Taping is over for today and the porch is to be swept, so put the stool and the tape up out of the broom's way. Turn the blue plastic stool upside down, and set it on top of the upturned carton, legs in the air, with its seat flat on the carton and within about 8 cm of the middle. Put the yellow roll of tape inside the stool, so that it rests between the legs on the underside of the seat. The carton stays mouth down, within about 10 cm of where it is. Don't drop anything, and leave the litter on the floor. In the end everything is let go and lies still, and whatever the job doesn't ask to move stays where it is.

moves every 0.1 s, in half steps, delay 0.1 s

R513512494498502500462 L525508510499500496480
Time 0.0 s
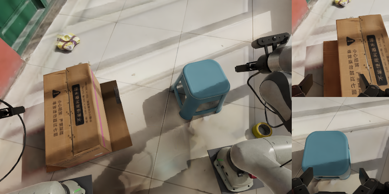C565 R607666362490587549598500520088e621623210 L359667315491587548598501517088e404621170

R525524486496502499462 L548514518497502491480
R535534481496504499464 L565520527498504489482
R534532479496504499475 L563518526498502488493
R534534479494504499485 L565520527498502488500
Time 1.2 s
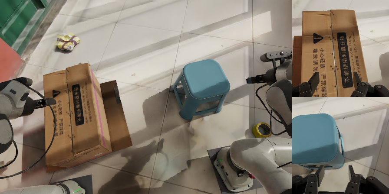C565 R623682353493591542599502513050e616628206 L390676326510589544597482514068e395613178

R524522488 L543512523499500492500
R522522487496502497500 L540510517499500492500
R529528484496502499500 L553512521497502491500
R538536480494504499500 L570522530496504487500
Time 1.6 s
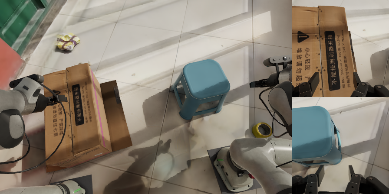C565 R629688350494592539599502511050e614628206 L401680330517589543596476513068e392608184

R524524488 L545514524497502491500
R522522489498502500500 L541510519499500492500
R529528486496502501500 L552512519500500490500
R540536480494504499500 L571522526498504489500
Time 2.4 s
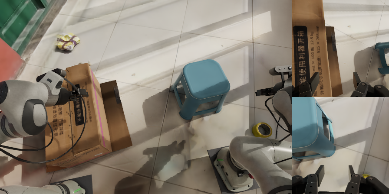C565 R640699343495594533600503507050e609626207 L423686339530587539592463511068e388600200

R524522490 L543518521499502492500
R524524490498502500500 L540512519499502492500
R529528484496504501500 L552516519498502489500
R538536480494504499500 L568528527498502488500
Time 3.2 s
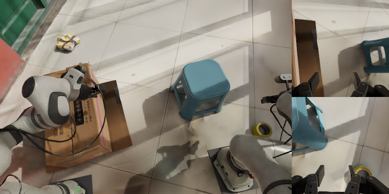C565 R651710337497596528600503502050e607621212 L444694346542583535587452510068e389596219

R524524490 L545522524499502494500
R522522489498502500500 L540518519499502492500
R531528485496504499500 L548520518498502489500
R538536480494504499500 L565534523498502488500
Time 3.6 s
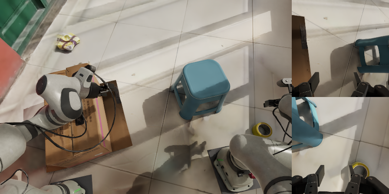C565 R657716334498597525600503499050e608617215 L455699350548581533584446509068e391595230

R524524490 L541524521499500494500
R524522490498502500500 L538520516499502492500
R531526485496502499500 L546522518498502489500
R538536480494502499500e523476530 L563538524498502488500
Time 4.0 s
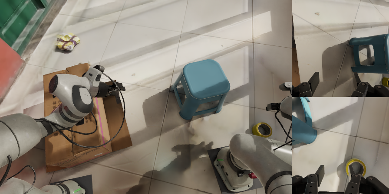C565 R663722331498598522600502497050e610613220 L465705353554578531580441510068e396596240

R524522490e521486520 L543528521499502494500
R522522491498502502500 L540522517501502492500
R529528484496504501500 L546526514500502490500
R540536480494504499500 L562542520498502489500
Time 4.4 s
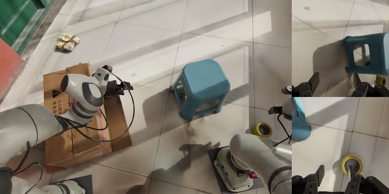C565 R668727328498598519600503495050e613609226 L475711357559575529576436509068e402598249

R524522492 L541530519
R522522491498502500500 L536522518499500494500
R529528486496504499500 L545530511500502490500
R537536482494504499500 L558546518500502488500
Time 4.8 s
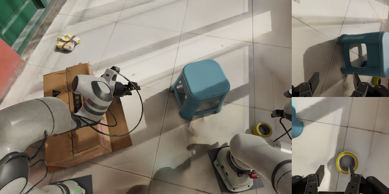C565 R674733324499599516600502492050e617605233 L484717360564572528573432509068e407602258

R524522492e528492525 L540534519499500494500
R522522491498502502500e529494523 L534526516499502494500
R527528486496504501500 L542532513499502492500
R533538483494504499500 L554552517498502489500
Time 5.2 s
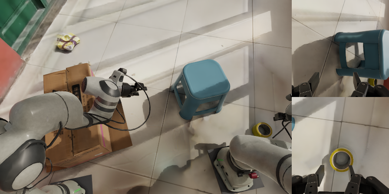C565 R680738321499599513599502490050e622602240 L493725362568569526569428509068e412608266

R521526493 L538538516499500494500
R519526493498502500500 L534526516499500492500
R522532487496502501500 L541532511499502492500
R531544487492504499500 L552554515500502490500
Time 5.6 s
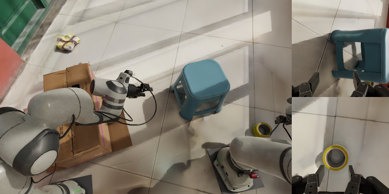C565 R685745318500599510599502487050e627599250 L502733365572565524565424510068e416614274

R519528497 L536540516499500494500
R513530496496502499500e521498560 L534530514499500494500
R511540492498504502500 L541532511499502492500
R517550493494504499500 L552552515500502490500
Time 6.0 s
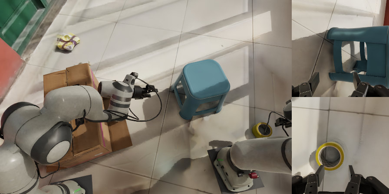C565 R688752316500600506599501485050e632598264 L510741367576561523561421510068e420622281

R514534500494504499500e533510548 L534540514499500494500
R511544496494504499500e562522504 L534530514499500494500
R510556491494506499500e585532490 L543532511499502492500
R503566496492506501500e592540493 L550552514499502492500
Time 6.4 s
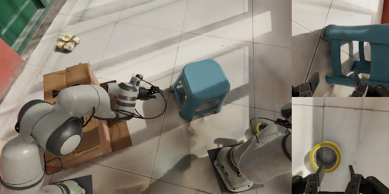C565 R690758316500600504599500483050e638600272 L518749369579557521556418510068e424631287

R501558496492504501500e575534502 L534542514499500494500
R505536495494502499500e544522505 L528522513499500494500
R505510497 L527516508
R502494498 L527526508499502496500
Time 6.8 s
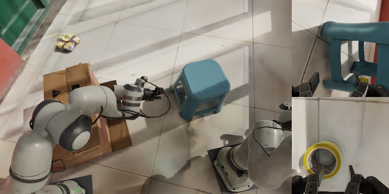C565 R690767316500600500598500481050e650605271 L526757371582554520553416511068e428640291

L521524507
L515514507501500496500
L512510504
L513510504501500496500
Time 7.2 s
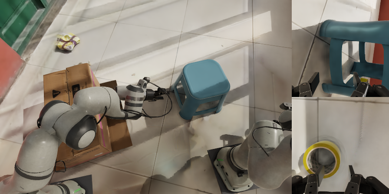C565 R690766316500600500598500481050e649605271 L529761372583552519551414511068e430646293

L511512506
L511512506
L512510502498500498500
L510506502
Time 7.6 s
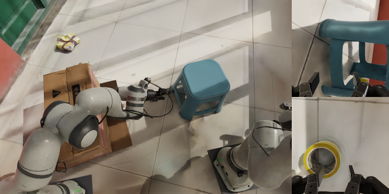C565 R690766316500600500598500481050e649605271 L532763373584550519549414511068e430649294

L504504503
hold
hold
hold
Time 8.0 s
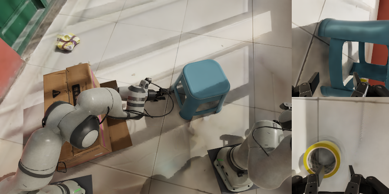C565 R690766316500600500598500481050e650605271 L532764373585550519549413511068e431651294

hold
R502518500 L512510500501500494500
R502536500 L524518500504500487500
R501548504 L542532503506500479500
R504546503 L550538504506500473500
R506526501e535524485 L532524505505498483500
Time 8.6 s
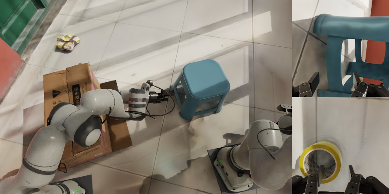C565 R690773316500600500598500481050e657609271 L539768372590540519539408509068e431658296

R504522503e532524479 L527516506504498490500
R505524497 L535504508503500492500
R500528502 L539516506503500492500
R501518504 L524522504501498494500
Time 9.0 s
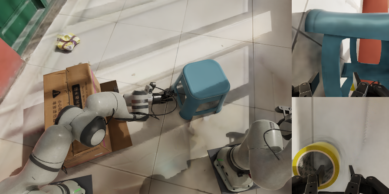C565 R690778316500600500598500481050e663614268 L546772373593531520531405507068e433668297

R504514503e522520477 L519504507
R502516498e524524467 L519498507
R504520499 L520506503
R504514501 L516508503
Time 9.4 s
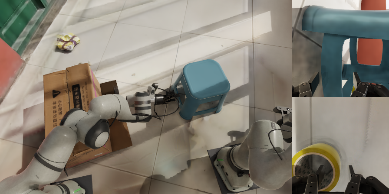C565 R690781316500600500598500481050e666617266 L550774374593529521529404507068e435674297

R499510506 L513506506
R500512502e515518480 L513504506
R502516498e519522471 L516506503
R504512499 L510504502
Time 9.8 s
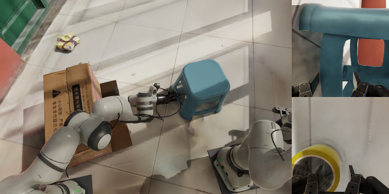C565 R690783316500600500598500481050e669620265 L553775375593529521528404507068e437678296

R502506500 L504502503
hold
hold
hold
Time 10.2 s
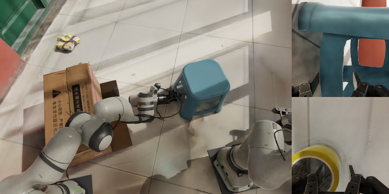C565 R690783316500600500598500481050e670621262 L553776375593529521529404507068e437679295

hold
hold
hold
hold
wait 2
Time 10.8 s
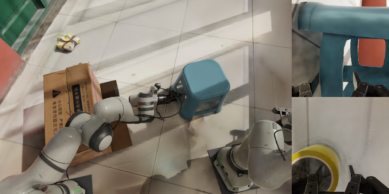C565 R690784316500600500598500481050e670621262 L553776375593529521529404507068e437679295

R500500500500500500460 L500500500500500500460
R500500500500500500460 L500500500500500500460
R500500500500500500460 L500500500500500500460
R500500500500500500463e503506484 L500498500500500500460
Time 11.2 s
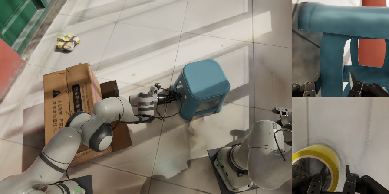C565 R690784316500600500598500481032e670622262 L553776375593529521529404507051e437679295

R500500500500500500473e503506480 L500498500500500500460
R500498500500500500483 L500500500500500500460
R500500500500500500485 L500500500500500500460
R500500500500500500485 L500500500500500500460
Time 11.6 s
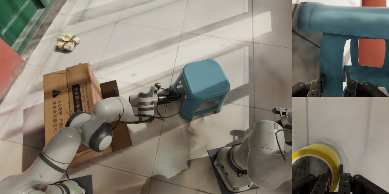C565 R690784316500600500598500481015e670622260 L553776375593529521529404507040e437679295

R500498500500500500485
hold
hold
R501476504 L490476498
R501454508 L481452495500502500490
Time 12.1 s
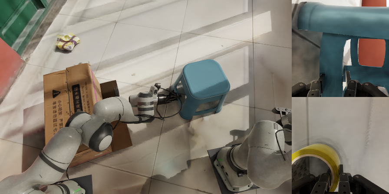C565 R690783317500600500598500481015e669621260 L553775375593530521529404507040e437677295

R501422518 L467414493500512502490
R497406530 L463390492499520504490
R496402540 L457396489497524516490
R491408543 L460412485496522526490
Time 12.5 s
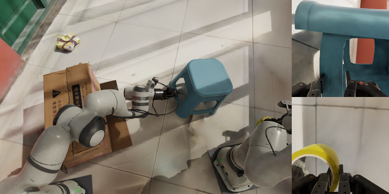C565 R691767322501600500598499481015e658611261 L546759374593534512534406504039e433661296

R486414550e429460501 L466420482497522530490
R485414552e438470492 L464422486499522532490
R491450529 L475458490497514518490
R499484504 L491490494497504504490
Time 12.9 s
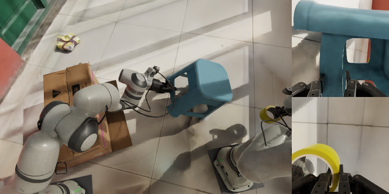C565 R689750332501600500598499481015e644603263 L539743372585553499553415498039e432644291

R499504496 L503512496
L505506497
L503502496
L503502496
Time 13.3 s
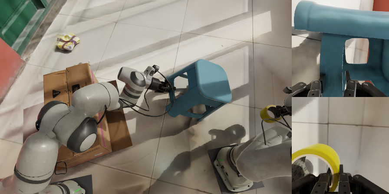C565 R689749332500600499598500481015e643602262 L538742372585553498553415499039e431643290

L501502496
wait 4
R493478517 L490488498501504504490
R486454536 L482474497501506508490
R483444540 L476462498498506512490
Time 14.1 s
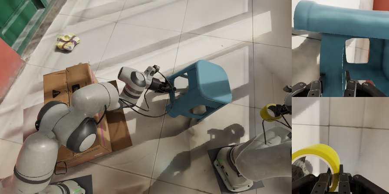C565 R688746335501600500598499481015e642602261 L538742371584555497555416497039e431641290

R478438545 L462444500499508518490
R473430554 L450430498502512527490
R464424561 L438428496501514531490
R460428558498498502490 L436438494501514529490
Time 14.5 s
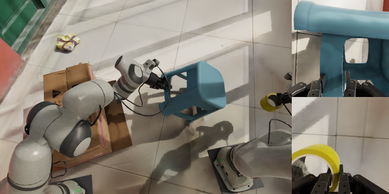C565 R683732346501600500598499481015e640602256 L529731371573568491567427491039e429633285

R475460530 L466470498500506514490
R493490505 L492488501
R501508494 L506500501
R498504500
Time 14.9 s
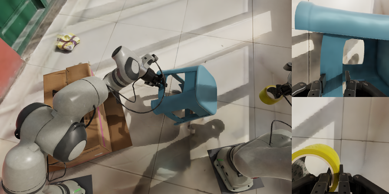C565 R680725352500600500598500481015e639602255 L523725370565575489574434487038e428628282

hold
hold
hold
hold
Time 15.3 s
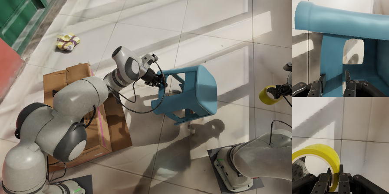C565 R679725352500600500598500482015e639602255 L523725370566574489573433487038e428628282

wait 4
L500502500502500512490
L500506500504500525490
L498512502505500533490
L492518501505500531490
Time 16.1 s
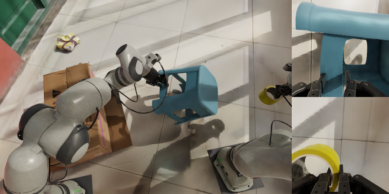C565 R679725352500600500598500482015e639602255 L525725370558581490579441486039e430628281

L461520502503502521490
L437516500501502508490
L417510499
L415498496
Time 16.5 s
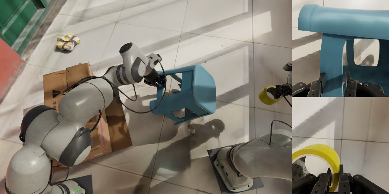C565 R679725352500600500598500482015e639602255 L517728370549587491585450485039e431628279

L424492492502504500490
L455492493
L452494494
L442494495500504500490
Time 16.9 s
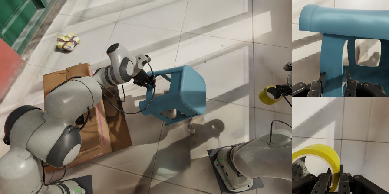C565 R679725352500600500598500482015e639602255 L504728370549587491585450484039e425622278

L420494493
L444492495
L454492495
L446492493500504500490
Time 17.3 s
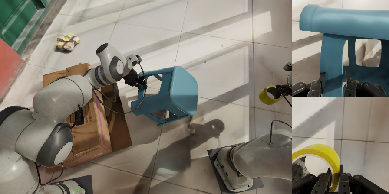C565 R679725352500600500598500482015e639602255 L492728370549587491585450483039e420618277

L420494491
L442492493
L455492493500504500490
L449492492
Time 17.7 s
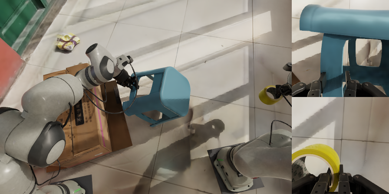C565 R679725352500600500598500482015e639602255 L481728370548587490585451482039e416615276

L426492492
L442492493
L465492492498504498490
L473492494
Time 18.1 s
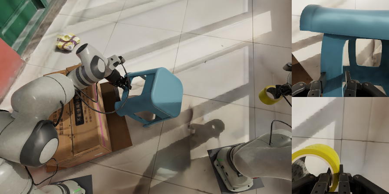C565 R679725352500600500598500482015e639602255 L470728369548587489585451481039e412613275

L462492494
L466490495
L477490492
L483492493
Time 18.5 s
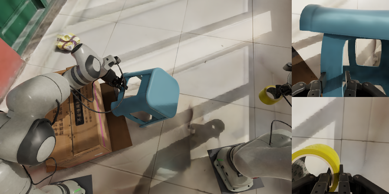C565 R679725352500600500598500482015e639602255 L464728369549587489584450480039e410612275

L481492495500504500490
L481492495
L481492493
L481492493
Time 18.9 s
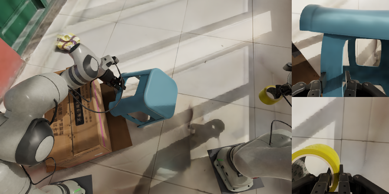C565 R679725352500600500598500482015e639602255 L461728369548587488584450479039e409612275

L485492493
L491494494
L497494495
L497494495
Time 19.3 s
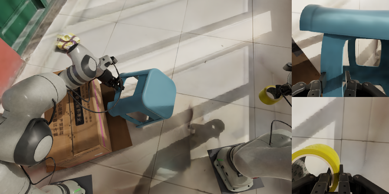C565 R679725352500600500598500482015e639602255 L459728369548587488584450479039e408611274

L497494495
L497494495
L497494495
L499494496
L500496498
hold
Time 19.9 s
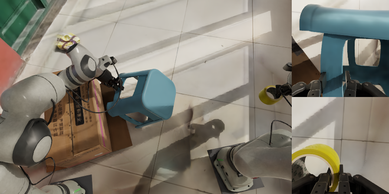C565 R679725352500600500598500482015e639602255 L459727368548587488584450479039e408611274

hold
hold
L504504499498500498514
L508508499499500494511
L512512498499500492511
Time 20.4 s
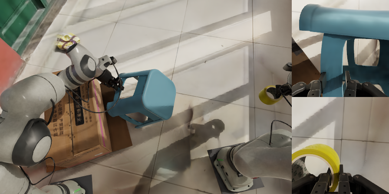C565 R679725352500600500598500482015e639602255 L459727368549586487583449479041e408611274

L510518500499500494507
L506520499499500496500
L506520501499500494500
L504514501
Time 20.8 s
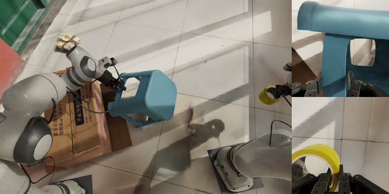C565 R679725352500600500598500482015e639602255 L461729367554583486580444480050e408612275

L502512502
L500508502
L500508502
L498508502
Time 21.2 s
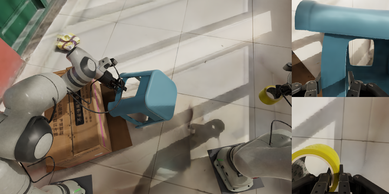C565 R679725352500600500598500482015e639602255 L462729367556582486579443480050e408612276

L498508502
L498506502
hold
hold
hold
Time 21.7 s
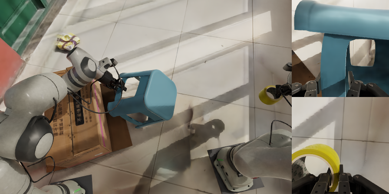C565 R679725352500600500598500482015e639602255 L462730368555582486580443480050e408613276

R490488513 L500502500500500500460
R478476523 L500500500500500500460
R464462535 L500500500500500500460
R460458536 L500500500500500500460
